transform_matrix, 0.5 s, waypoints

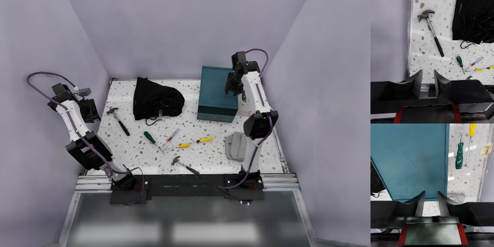R 447 -252 214, 41 -5 -91, -22 -97 -4, 37. L 287 475 203, 42 -2 -91, 19 -98 11, 30. Camera -173 12 964, 49 0 -87, -1 -100 0
right matrix: 0.888 -0.218 0.405 0.447 -0.216 -0.975 -0.052 -0.252 0.406 -0.042 -0.913 0.214; gripper: 0.037
left matrix: 0.888 0.189 0.420 0.287 0.217 -0.976 -0.019 0.475 0.406 0.108 -0.908 0.203; gripper: 0.030

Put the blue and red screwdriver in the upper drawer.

right matrix: 0.820 -0.446 0.359 0.364 -0.421 -0.895 -0.149 -0.091 0.387 -0.029 -0.921 0.199; gripper: 0.036
left matrix: 0.887 0.189 0.421 0.287 0.217 -0.976 -0.019 0.475 0.407 0.108 -0.907 0.203
